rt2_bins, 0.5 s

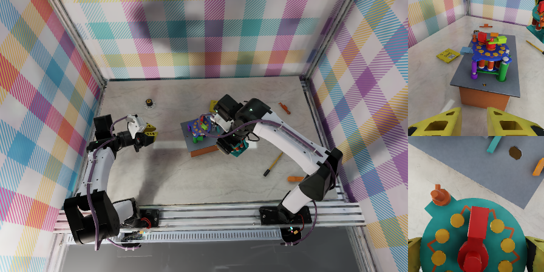R 243 -91 220, 25 6 -97, 71 -69 14, 84. L 288 209 212, 44 -84 -31, -88 -47 1, 20. Camera -162 21 959, 49 -1 -87, -2 -100 -1

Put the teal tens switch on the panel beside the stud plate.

0 185 126 123 157 118 70 147 128 128 128 128 128 128 206
